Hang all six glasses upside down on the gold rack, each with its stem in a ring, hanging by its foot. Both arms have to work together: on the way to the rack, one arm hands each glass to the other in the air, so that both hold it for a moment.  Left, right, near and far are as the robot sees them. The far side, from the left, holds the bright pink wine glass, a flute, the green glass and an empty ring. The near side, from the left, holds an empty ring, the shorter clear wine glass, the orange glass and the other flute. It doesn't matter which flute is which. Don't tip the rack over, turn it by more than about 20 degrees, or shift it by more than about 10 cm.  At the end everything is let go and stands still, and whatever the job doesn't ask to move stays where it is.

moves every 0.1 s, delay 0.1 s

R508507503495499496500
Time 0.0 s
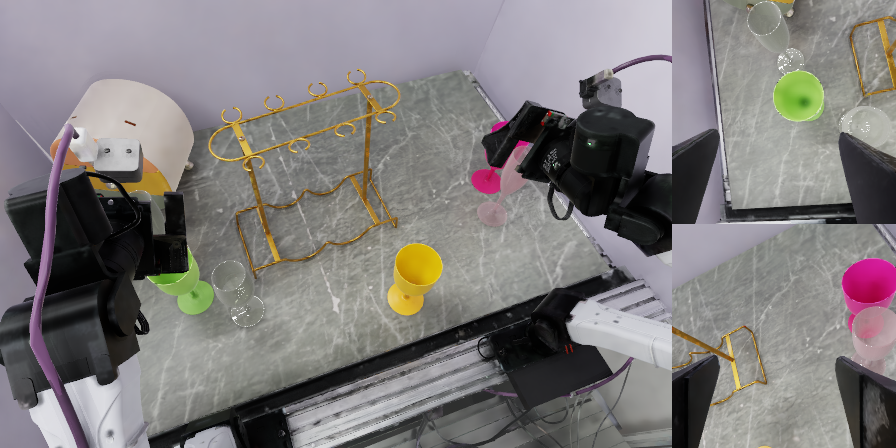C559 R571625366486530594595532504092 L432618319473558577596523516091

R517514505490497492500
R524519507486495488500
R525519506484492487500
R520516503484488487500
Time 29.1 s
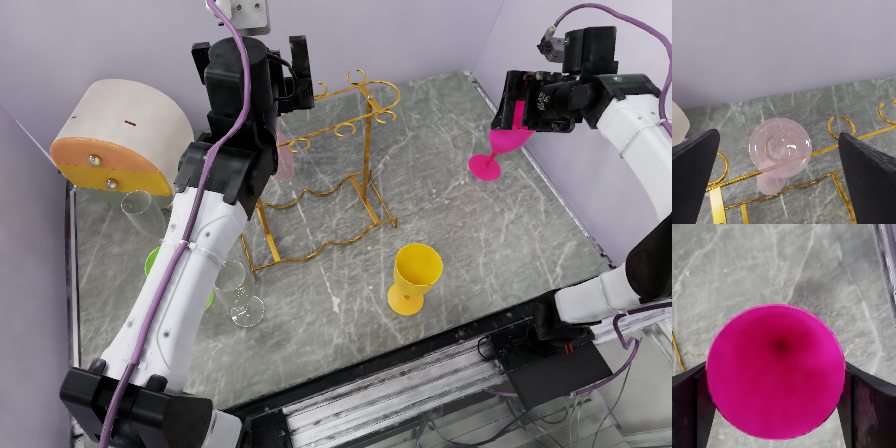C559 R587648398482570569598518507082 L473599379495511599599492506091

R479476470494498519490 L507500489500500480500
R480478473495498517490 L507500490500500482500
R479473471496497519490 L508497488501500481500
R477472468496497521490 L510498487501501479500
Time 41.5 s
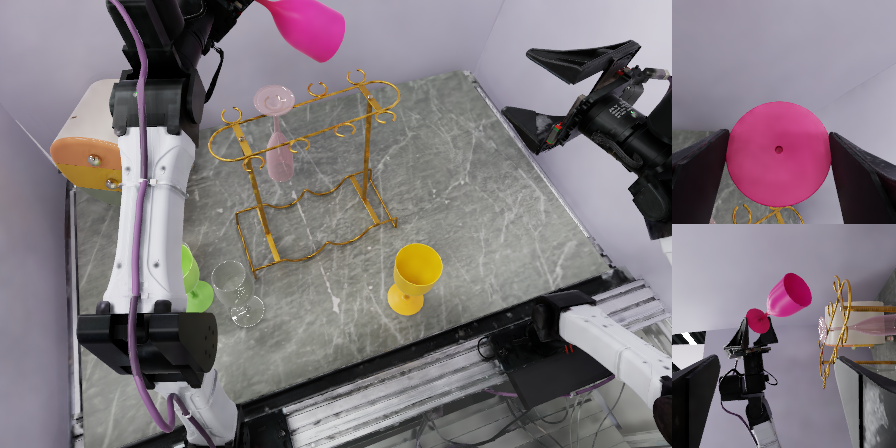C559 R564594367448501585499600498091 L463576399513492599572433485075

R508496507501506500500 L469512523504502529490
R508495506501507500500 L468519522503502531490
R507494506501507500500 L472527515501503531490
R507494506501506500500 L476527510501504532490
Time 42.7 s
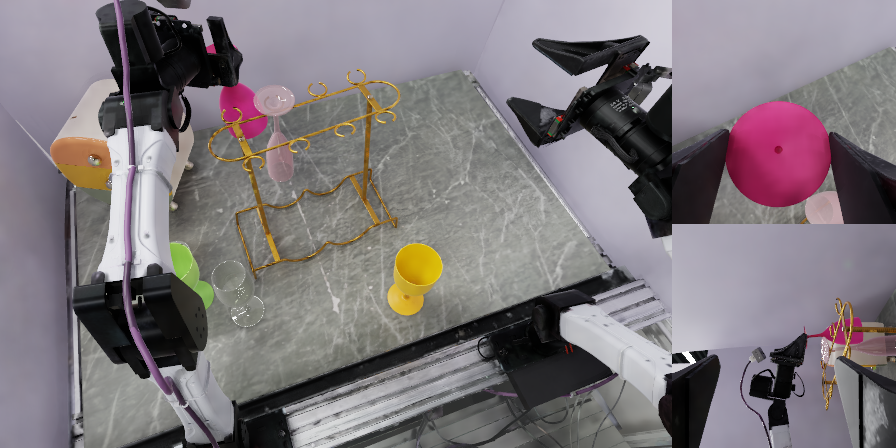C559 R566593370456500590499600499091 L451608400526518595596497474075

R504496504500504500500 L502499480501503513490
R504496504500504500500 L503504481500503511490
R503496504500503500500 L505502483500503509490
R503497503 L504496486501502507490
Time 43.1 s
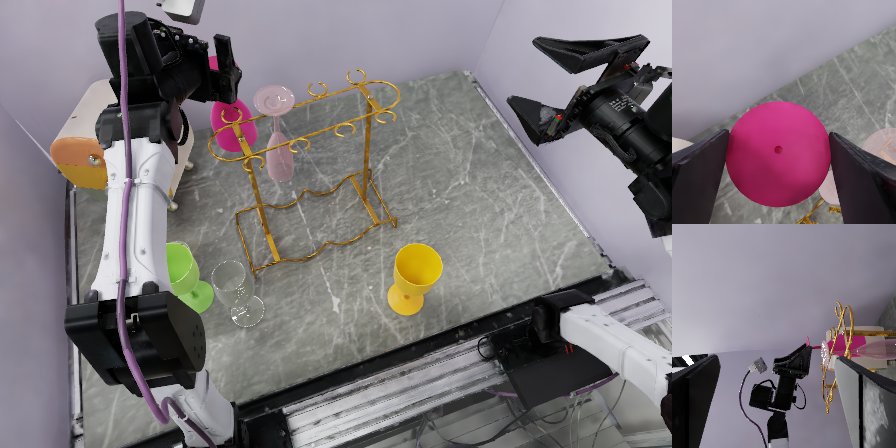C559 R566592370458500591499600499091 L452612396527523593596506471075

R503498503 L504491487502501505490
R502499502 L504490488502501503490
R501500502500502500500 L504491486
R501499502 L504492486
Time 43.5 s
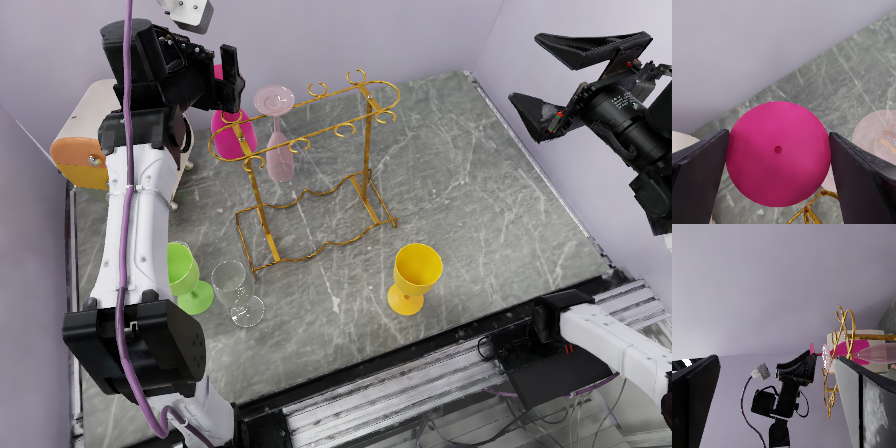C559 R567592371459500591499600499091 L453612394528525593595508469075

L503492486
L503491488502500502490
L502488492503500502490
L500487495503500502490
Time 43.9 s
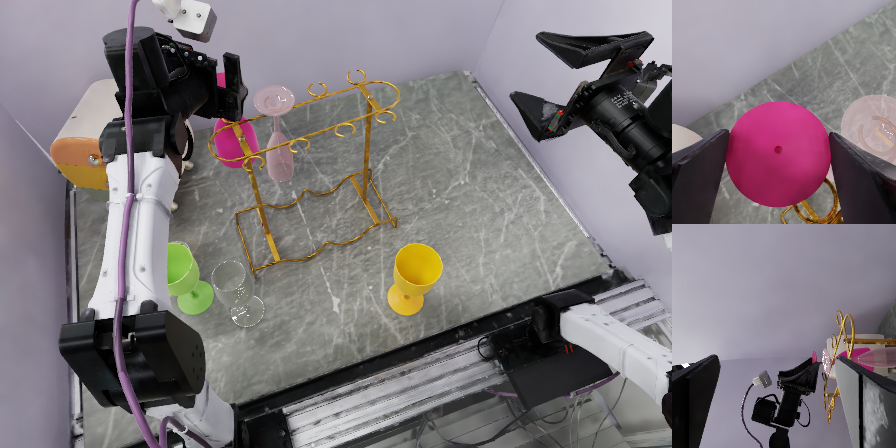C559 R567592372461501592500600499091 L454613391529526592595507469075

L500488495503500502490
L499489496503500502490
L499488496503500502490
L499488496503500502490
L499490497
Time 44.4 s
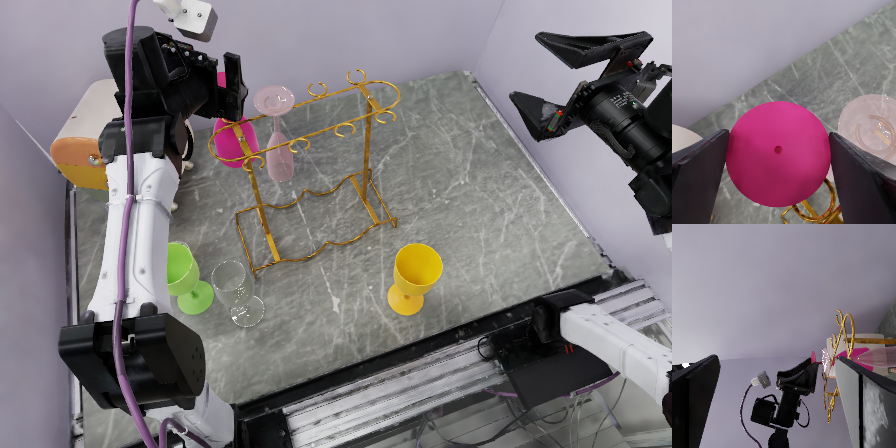C559 R567592372461501592500600499091 L454613390529526592594508468075

L499492498
L499495500
L499498501
L499498501
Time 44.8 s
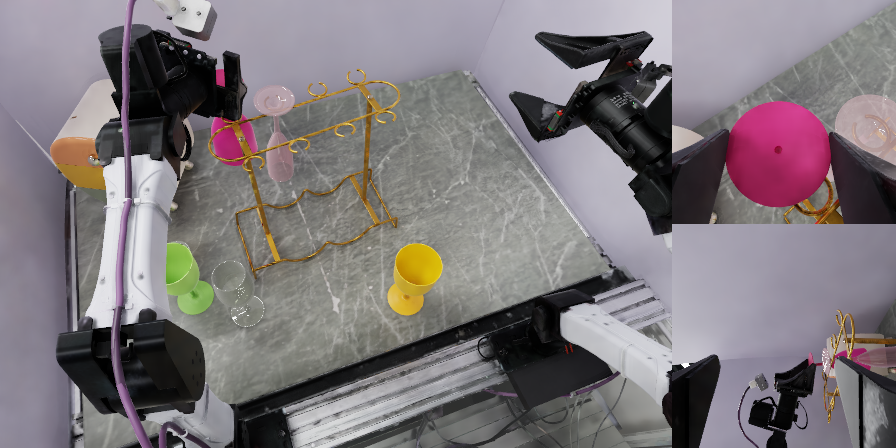C559 R567592372461501592500600499091 L454611389529525593594510468075

L499498501
L499498501
L499498501
L499498501
L499498501
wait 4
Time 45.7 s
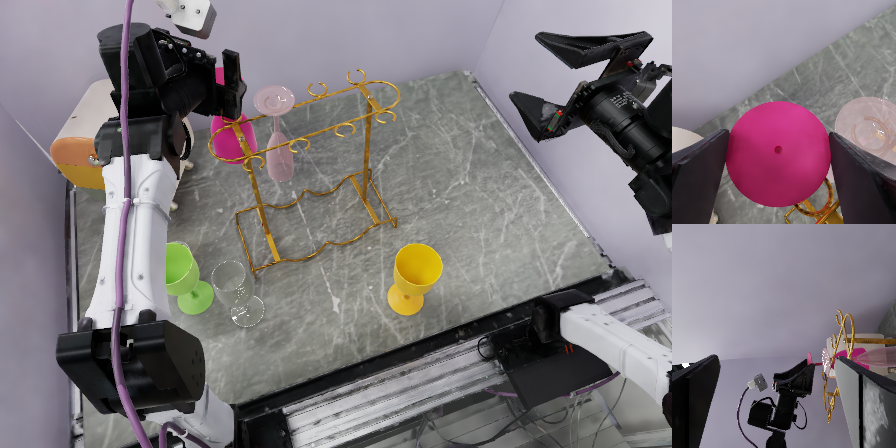C559 R567592372461501592500600499091 L454610389528524593594510469075

hold
L502502495
L505503490
L506503486499501499490
L508504484
L509505486
L509510488498502499490
L509513490497502499490
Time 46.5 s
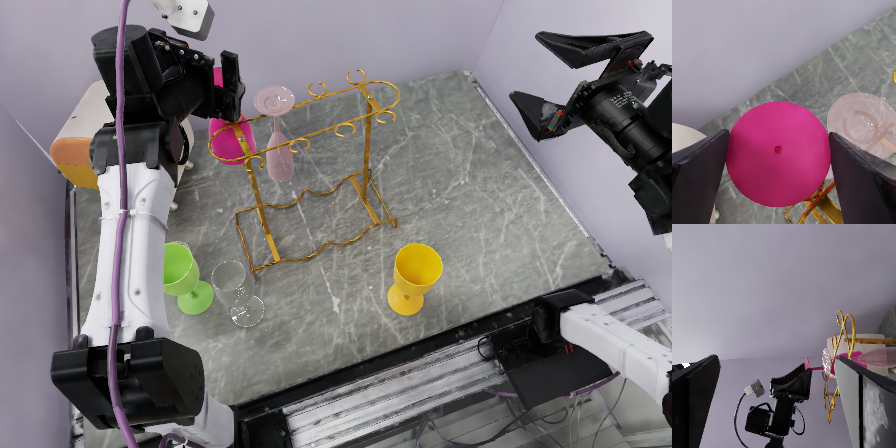C559 R567592372461500592499600499091 L455607385528522593594511469075

L509514490497502499490
L509512490497502499490
L509511489498502499490
L508512487497501499490
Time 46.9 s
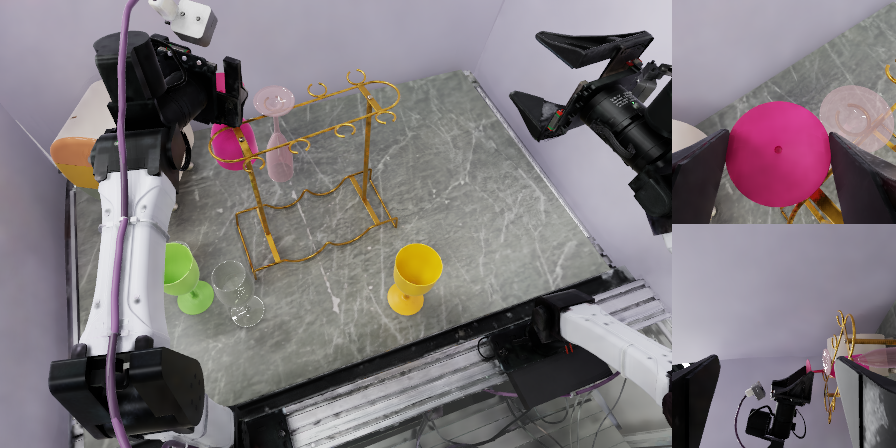C559 R567592372461500592499600499091 L456608383529523593594511468075

L507515485496501499490
L506518489496501499490
L504521493495501499490
L503524498494501499490
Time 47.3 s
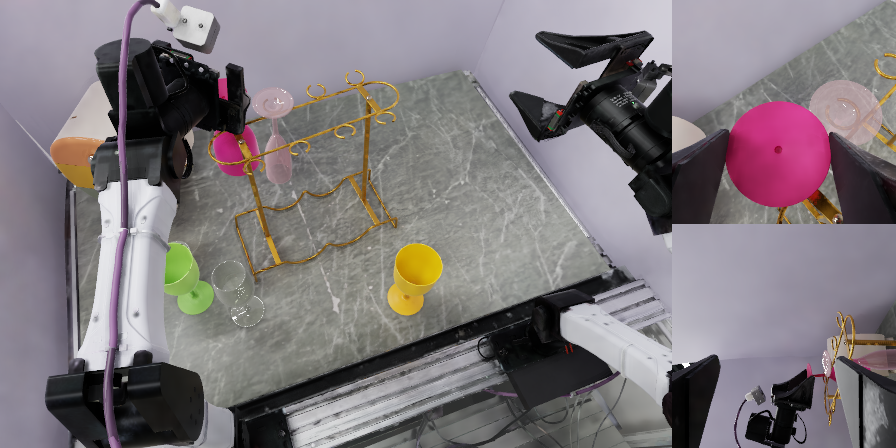C559 R567592372461500592499600499091 L457609380529524593594510468075

L503523500494501499490
L502525500494500499490
L502528500493500498490
L502530501493500498490
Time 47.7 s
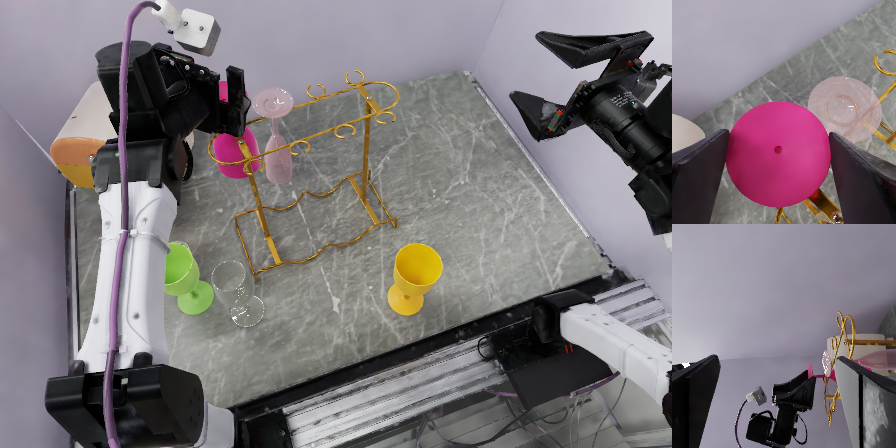C559 R567592372461500592499600499091 L457610380529525592594510467075

L502527501494500498490
L502523501495500499490
L502520501495500499490
L502518501496500499490
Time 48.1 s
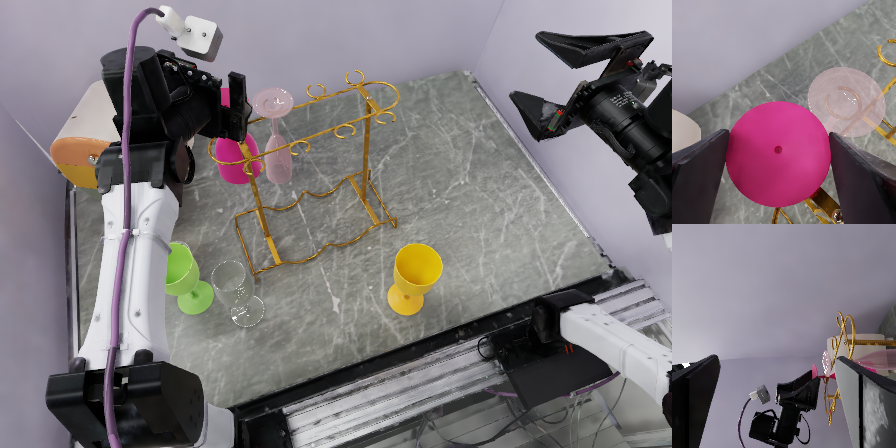C559 R567592372461500592499600499091 L457613380529526592594509467075

L502518501496501499490
L502518501496501499490
L502516501496501499490
L502511501
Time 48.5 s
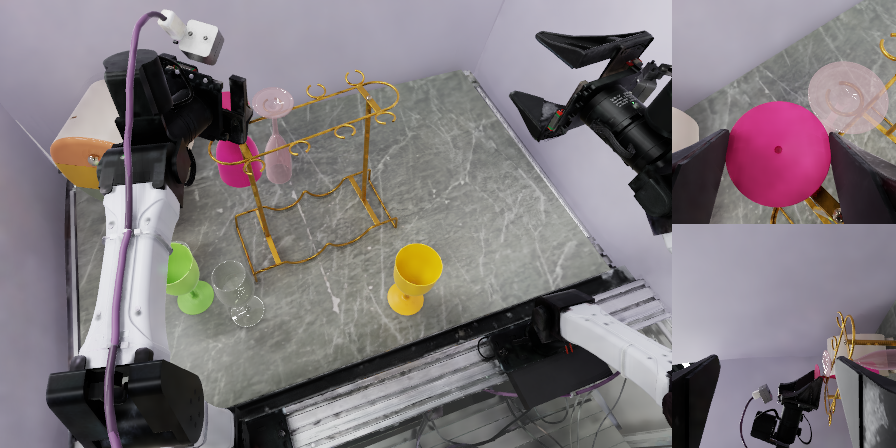C559 R567592372461500592499600499091 L457616380529529591594508467075

L502506501
L502504501
L502504501
L502503501
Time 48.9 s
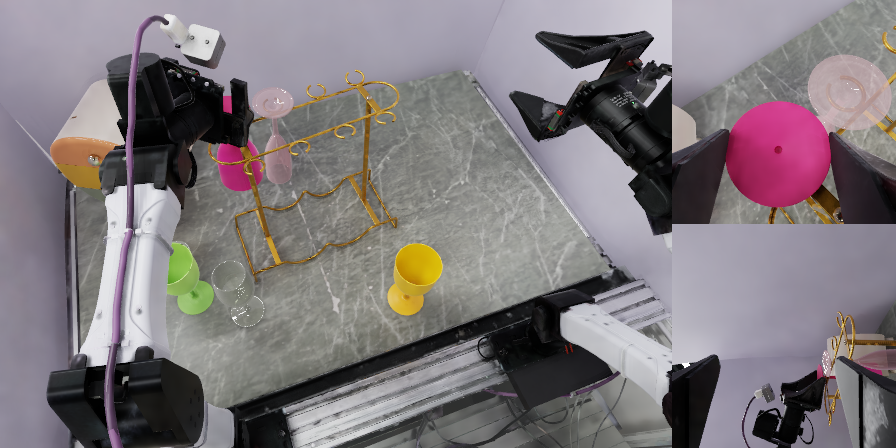C559 R567592372461500592499600499091 L457616380529529591594508467075

L502502501
L501502501
L501501501
hold
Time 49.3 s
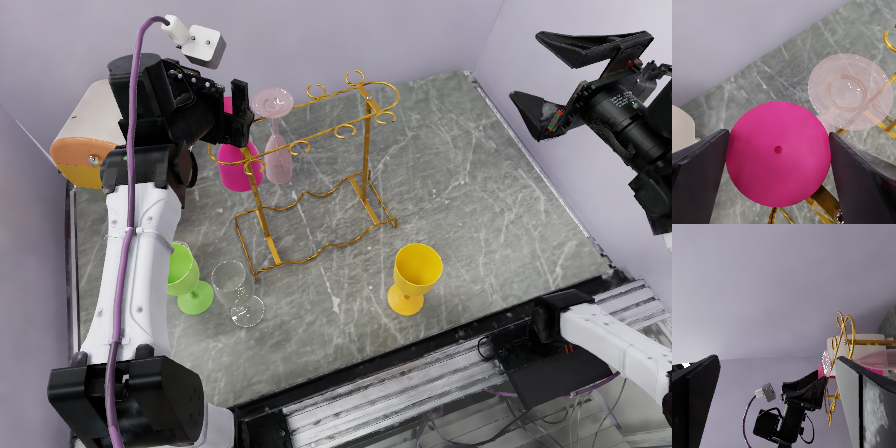C559 R567592372461500592499600499091 L457617380530530591594507467075

hold
hold
hold
L500499500501499500514
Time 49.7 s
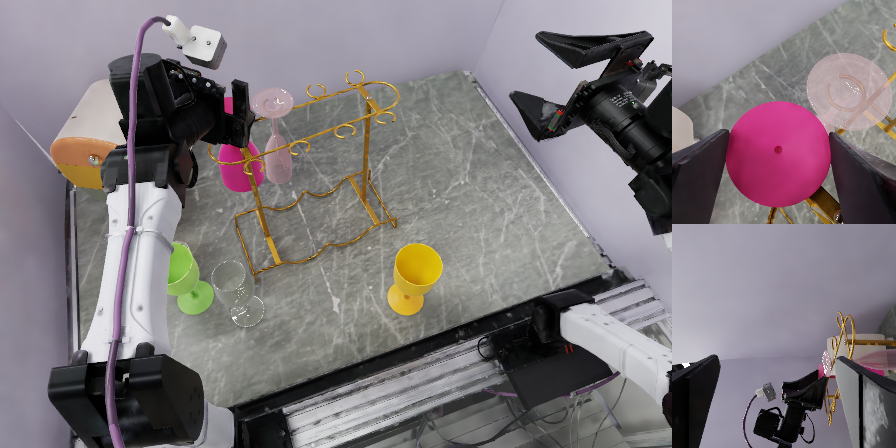C559 R567592372461500592499600499091 L458617380530530590594507466075

L500499500501499500509
L500499500501499500508
hold
hold
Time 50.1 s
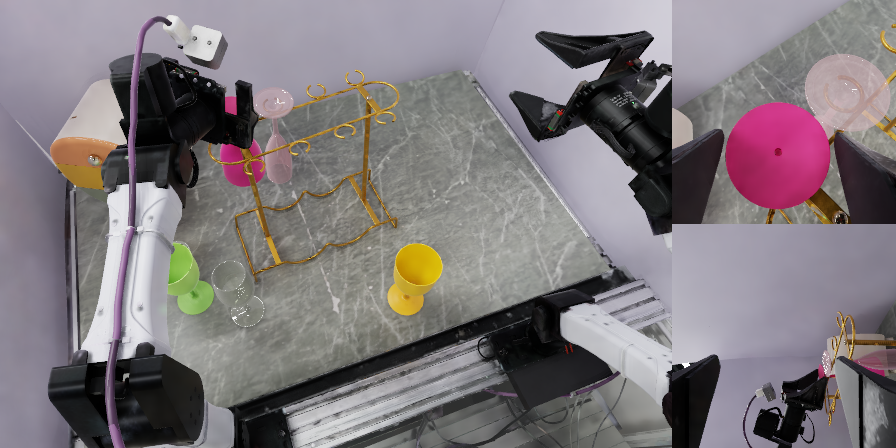C559 R567592372461500592499600499091 L458617380531529591594507466084

hold
L499492496502499500500
L499484492503499500500
L500472485506499501504
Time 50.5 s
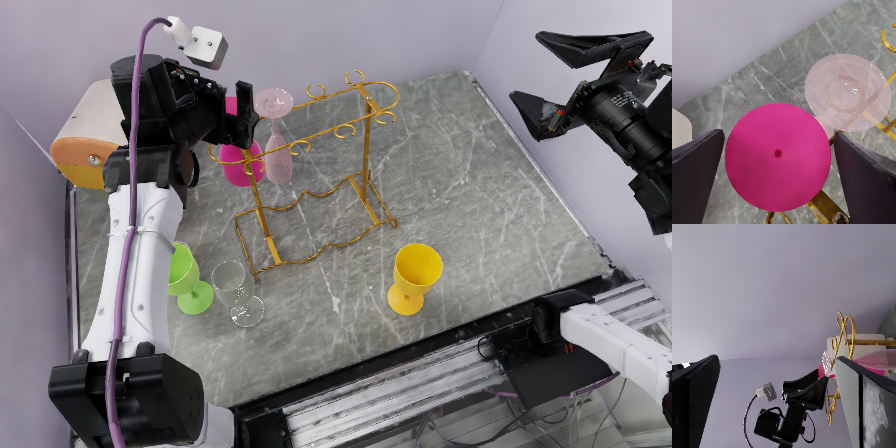C559 R567592372461500592499600499091 L458618380531529591594507466084

L500460478509499501500
L502458466508498501508
L503461457505496500505
L502476463502496500500
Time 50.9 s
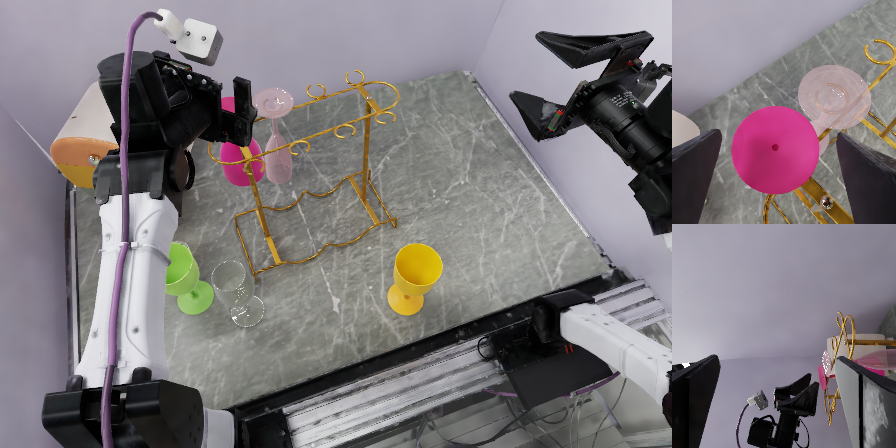C559 R567592372461500592499600499091 L459607374530521593594511467090

L502492461496494499500
L501506460491492498500
L500514462488492498500
L500515456487491498500
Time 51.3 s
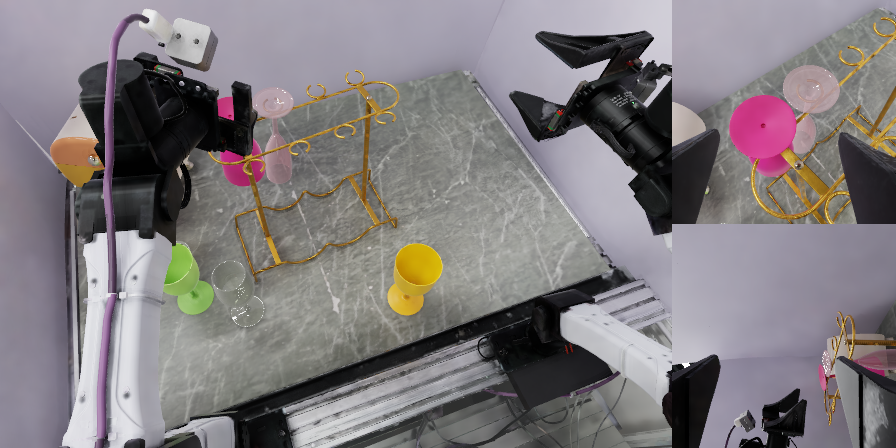C559 R567592372461500592499600499091 L461602363527521594595510471091

L498516453487490498500
L498519454486489498500
L497526454484488498500
L495531456483487498500
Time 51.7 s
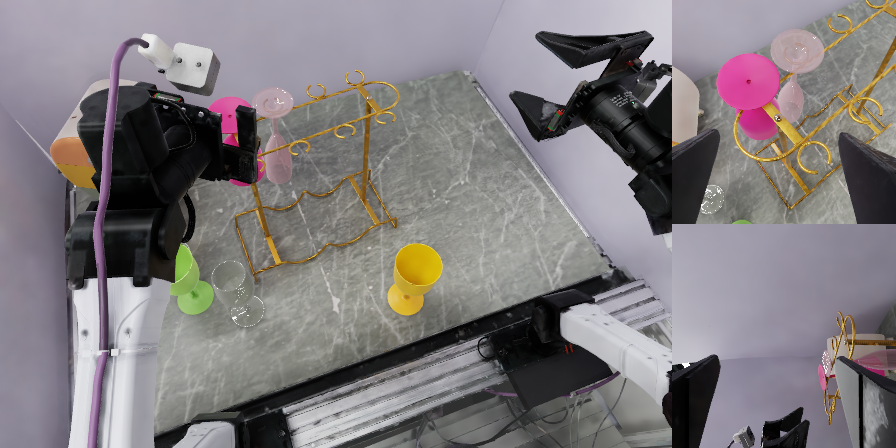C559 R567592372461500592499600499091 L462603350521528594597506477091

L493537458483487498500
L491542460482487498500
L490543461483486499500
L489544462483486499500
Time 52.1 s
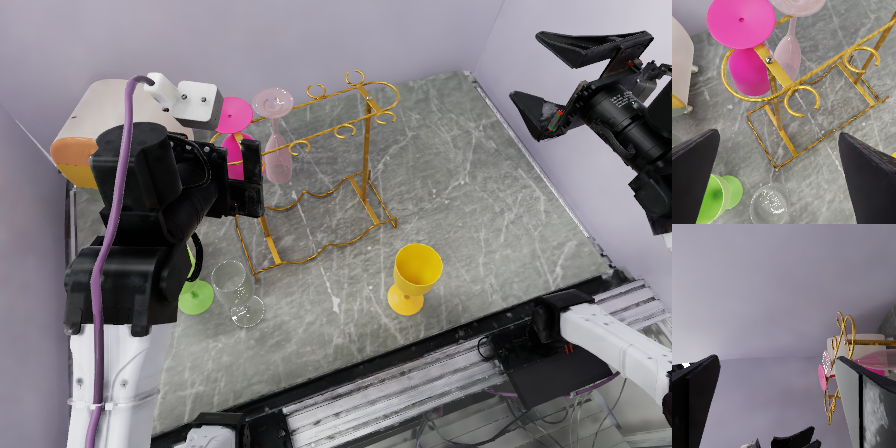C559 R567592372461500592499600499091 L462613339513540591599502486091

L489546464483486499500
L487546465483485499500
L487547466484485500500
L489535474487488500500
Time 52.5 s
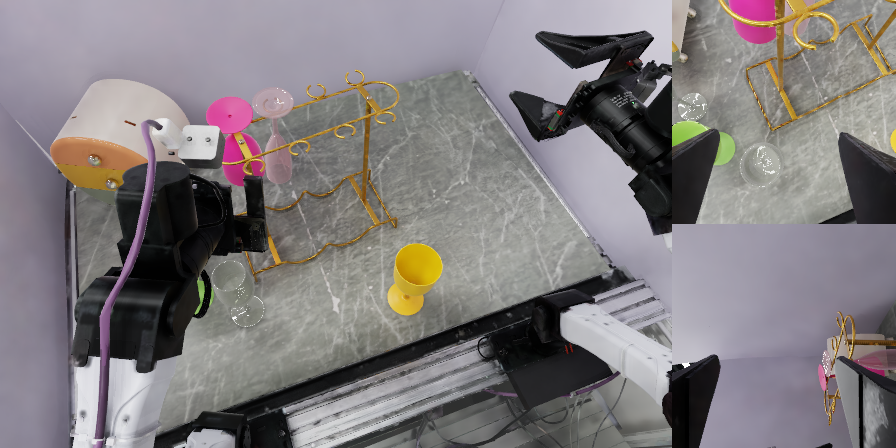C559 R567592372461500592499600499091 L461625330504552586600499496091

L489536475487489501500
L488536475487488500500
L489542473486488501500
L490535475488490501500
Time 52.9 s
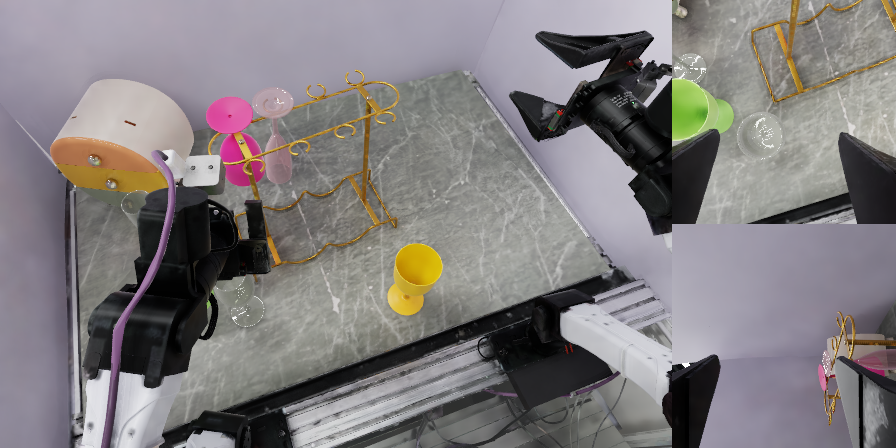C559 R567592372461500592499600499091 L459635324497560580600498505091

L490529478490490501500
L489524482491491501500
L490523483491492501500
L491522484492493501500
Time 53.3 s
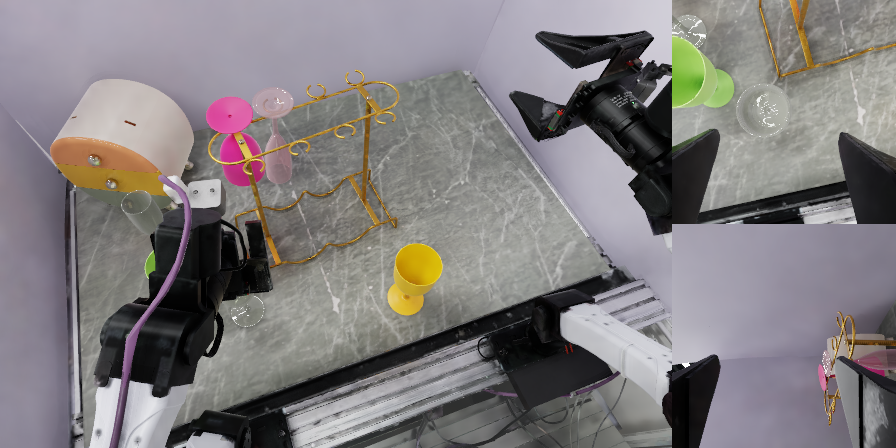C559 R567592372461500592499600499091 L458643319493566575599498511091

L492519485493494502500
L492516486493494502500
L493513487494495502500
L493513488494495502500
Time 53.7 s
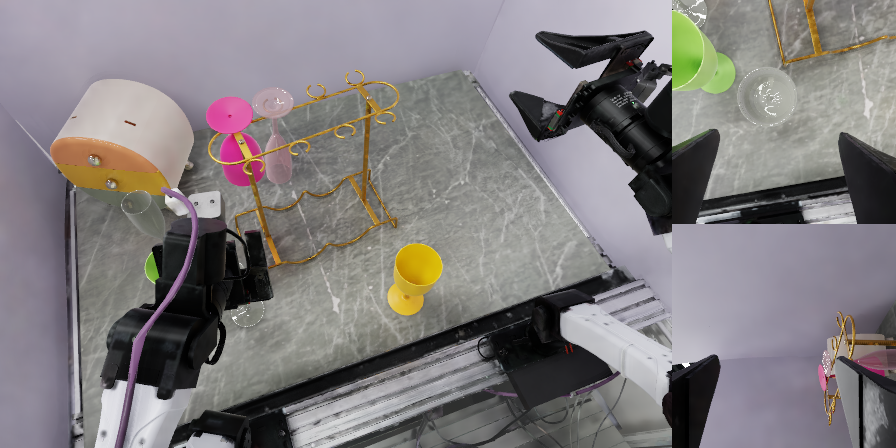C559 R567592372461500592499600499091 L457646317491568573599498515091

L493514488494495502500
L493513488494496502500
L493510489495496502500
L493508490495497503500
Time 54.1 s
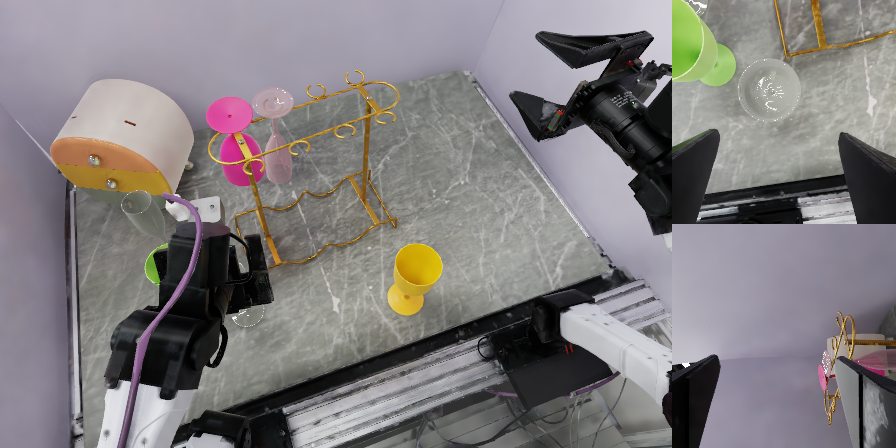C559 R567592372461500592499600499091 L457649316490570571599497517091

L493506491495497503500
L493505492496498503500
L494505492496498503500
L494505493496498503500
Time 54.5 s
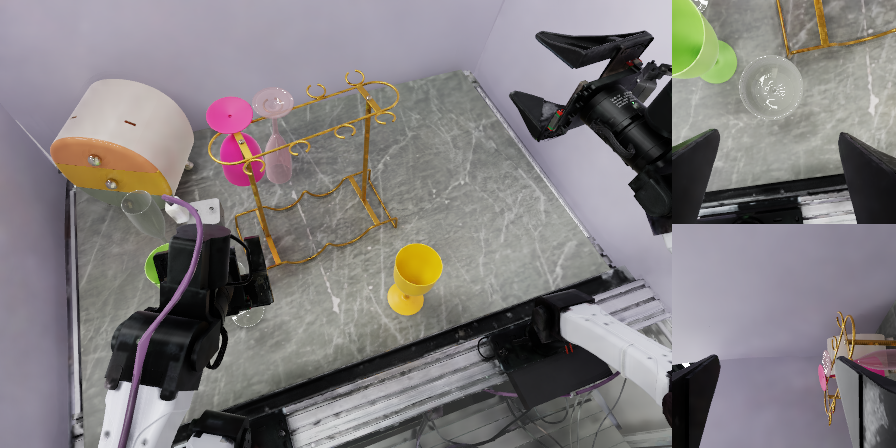C559 R567592372461500592499600499091 L457649316489570570598498518091

L495504493496498502500
L496503495497499502500
L498502497
hold
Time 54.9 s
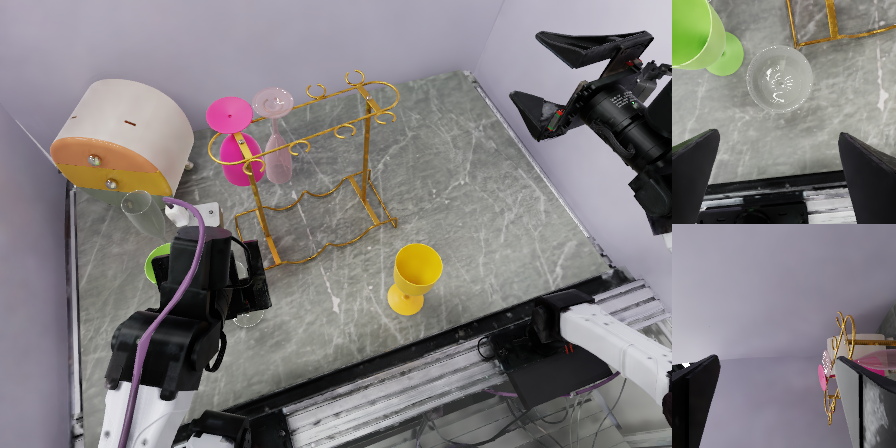C559 R567592372461500592499600499091 L455651314486572568598501519091

hold
L500499502
L501499502
L501499502
L501499502
L501499502
L501498501
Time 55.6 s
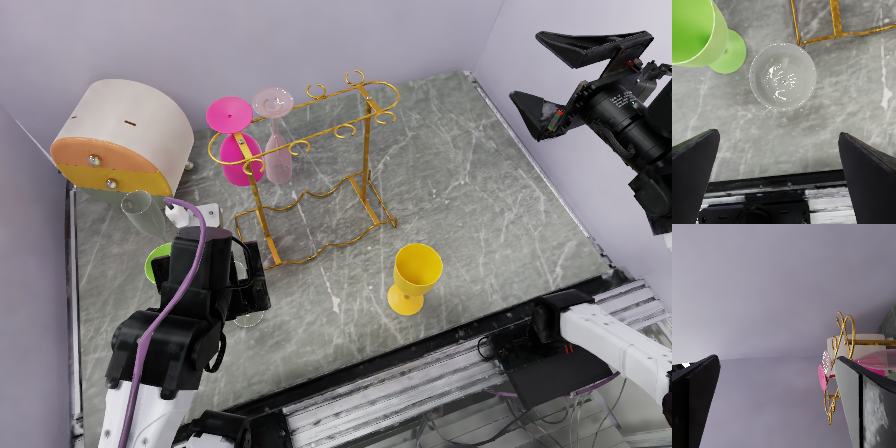C559 R567592372461500592499600499091 L455651314486573567598501520091

L501498501
L500498501
L499509507
L498520512
L497533518
L497539520
L497535522
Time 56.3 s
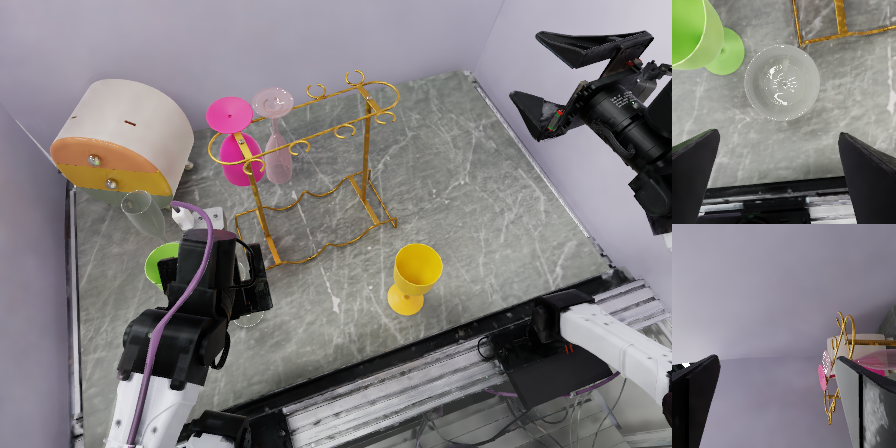C559 R567592372461500592499600499091 L454659316484574565598502520091

L499527522503502498500
L500520521504502498500
L501515518504502499500
L501513515504502499500
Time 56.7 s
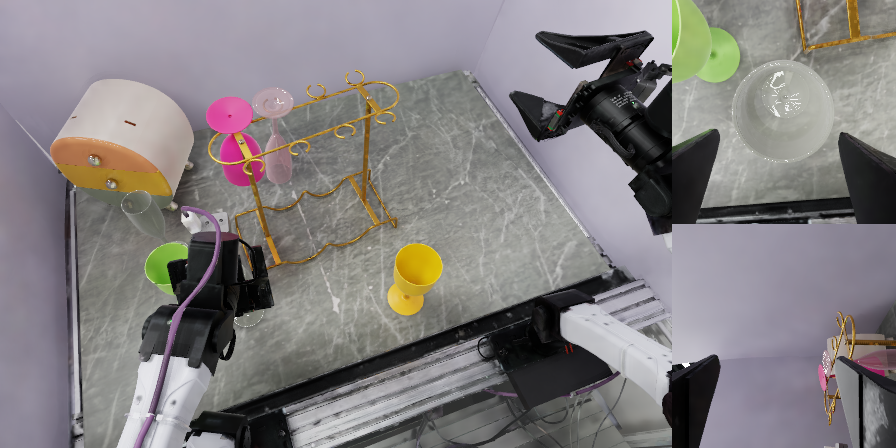C559 R567592372461500592499600499091 L454668320485574565598502521091

L500511512503502499500
L500510510503502499500
L499510509
L500511508
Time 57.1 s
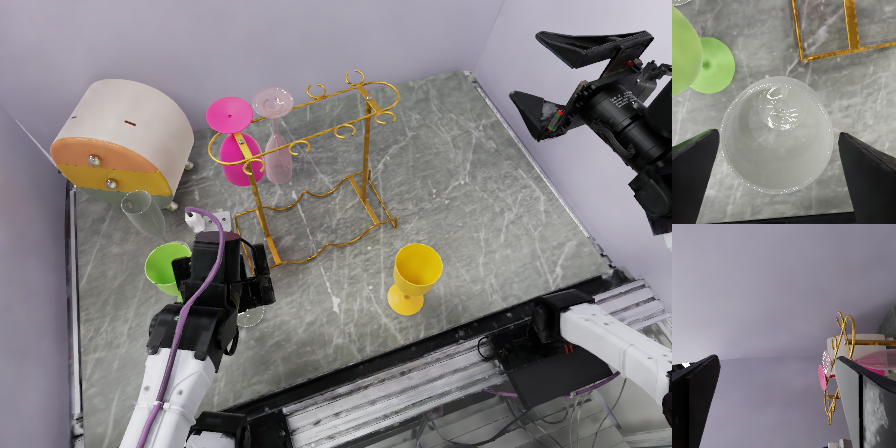C559 R567592372461500592499600499091 L454670323485573567598501520091

L499512507
L500510506
L500507504
L500504503
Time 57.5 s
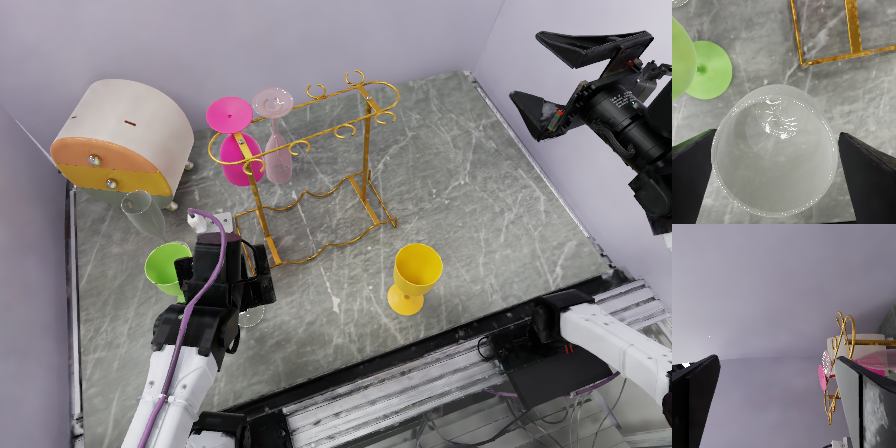C559 R567592372461500592499600499091 L454673324485573567598501520091

L500503502
L500504501
L500504501
L500504501
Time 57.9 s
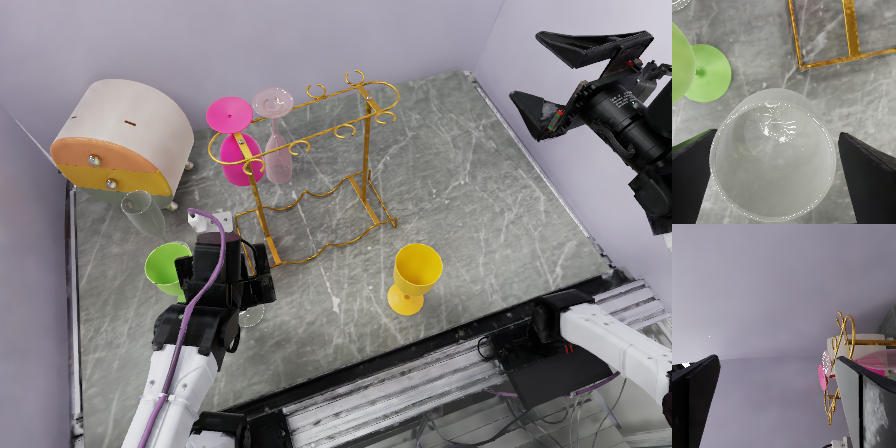C559 R567592372461500592499600499091 L454673324486572568598501520091

L500502501
hold
hold
hold
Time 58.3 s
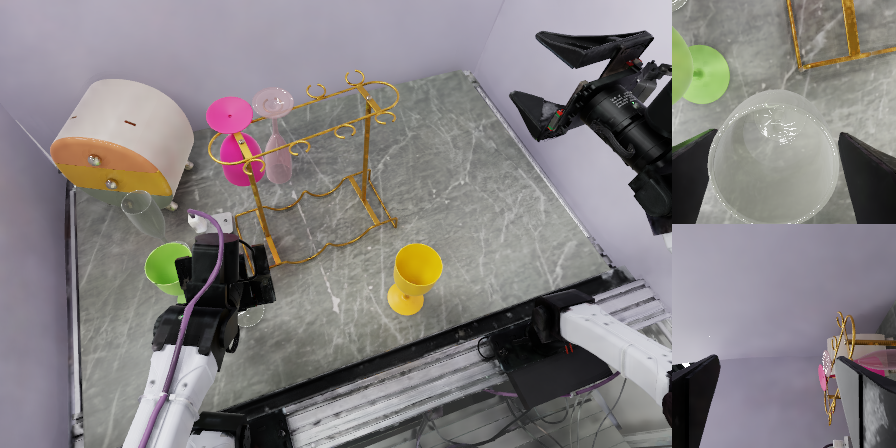C559 R567592372461500592499600499091 L454673325487572568598500519091

hold
hold
L500500499500500500460
L500501499500500500460
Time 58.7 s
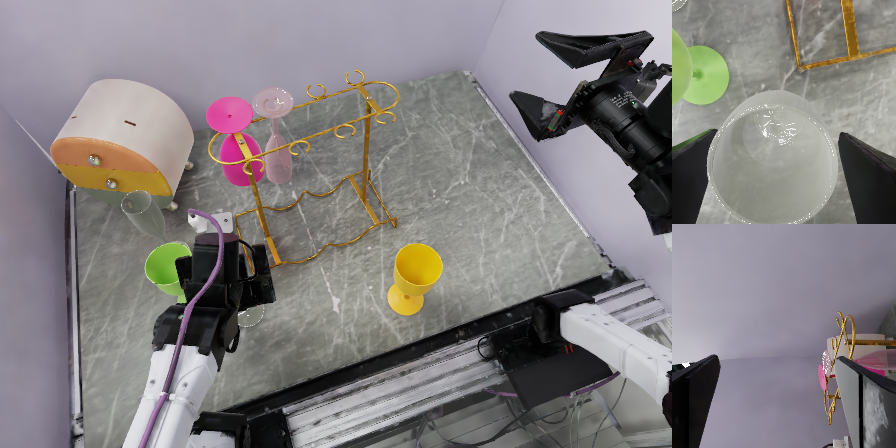C559 R567592372461500592499600499091 L454673325487572568598500519081

L500500499500500500460
L500500499500500500460
L500500499500500500460
L500500499500500500460
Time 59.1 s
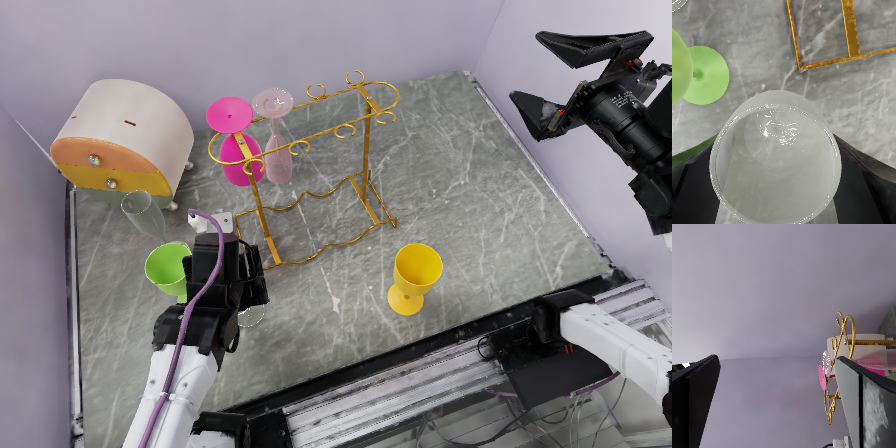C559 R567592372461500592499600499091 L454673325487572568598500519069

R497502499 L500486499
R495504498 L500472499
R491507497500498500500 L501461490500499497490
R491510498 L503451482501499494490
R493513501 L504453480502498493490
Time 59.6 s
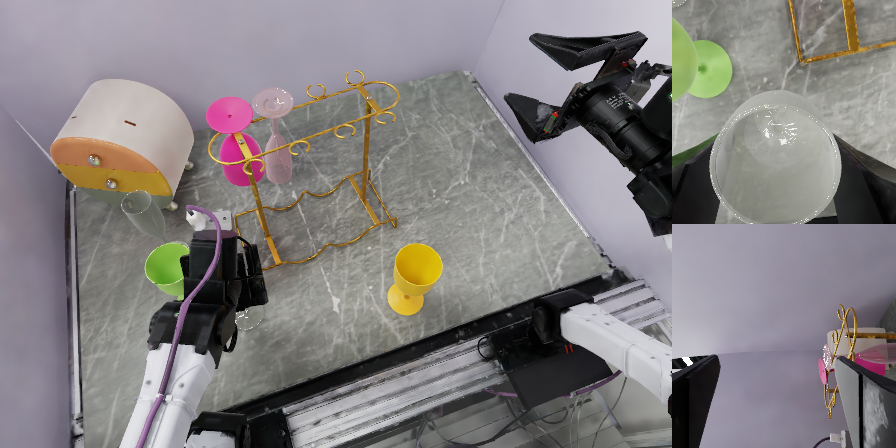C559 R564592370457500591499600500091 L454668323488574566598500518069

R491517500499500499500 L507454477503497488490
R489519499499500499500 L511456477504496483490
R486520498499500500500 L515457482506495478490
R484521497500499500500 L520457486509495475490
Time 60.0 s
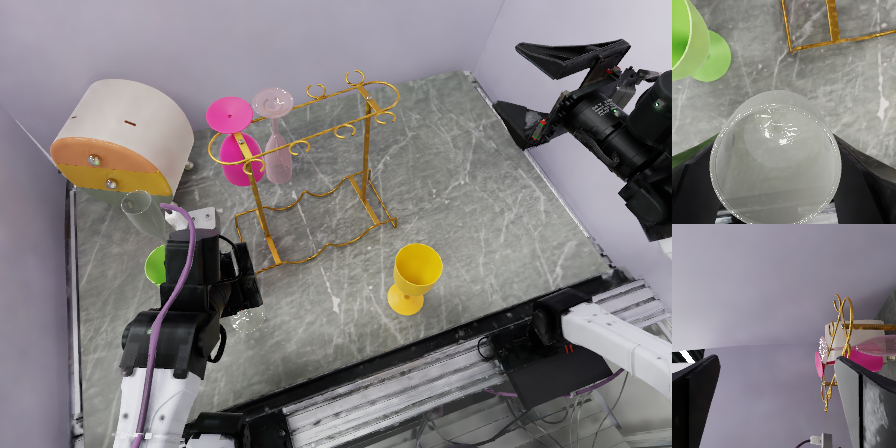C559 R559595369454501589500600499091 L454658317493573568597489522069

R484521498500500500500 L525458493510495472490
R485521499500500500500 L528459497511496471490
R484520498 L529459503512495470490
R483520497501500500500 L530458506514495470490
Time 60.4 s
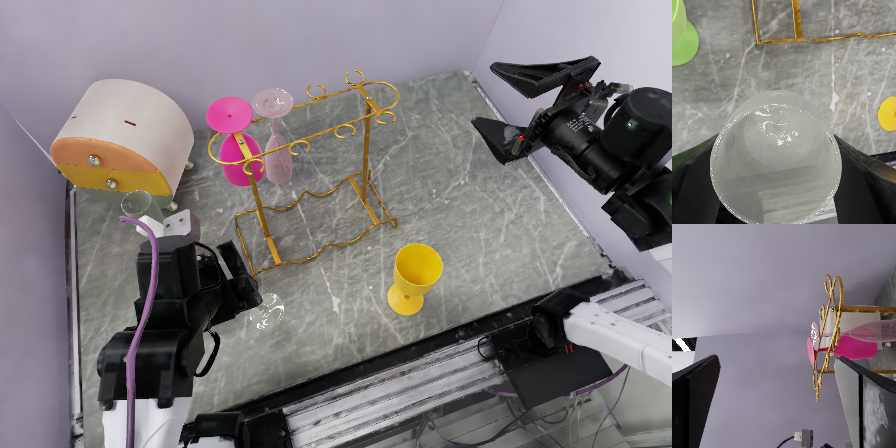C559 R552601366450502586501600498091 L460651314506569572590465525069

R483521497500500500500 L531457509515495470490
R484521497501500500500 L531455514517494469490
R483521498501500500500 L532455517518494469490
R482521497501500500500 L532457519518494469490
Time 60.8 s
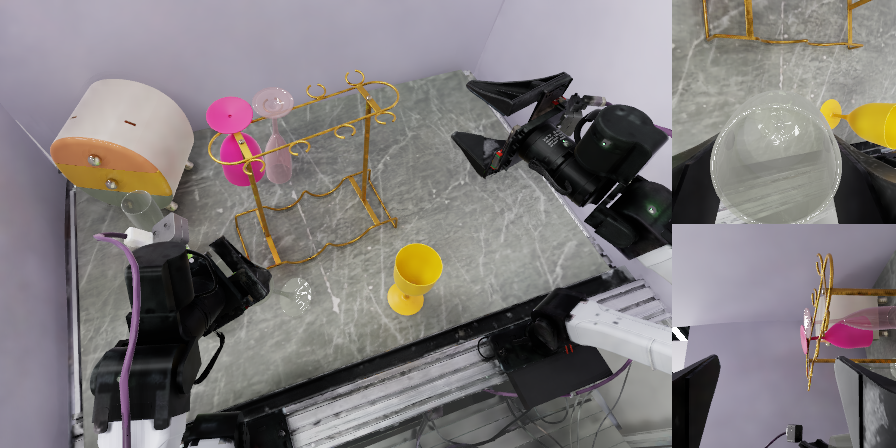C559 R545606363446502584501600499091 L467644316516558579577442527069

R481521497500500500500 L534462519517495469490
R481522498500500500500 L532462520516495469490
R480523498500500500500 L530460521517494469490
R480525499500500500500 L528457522518492469490
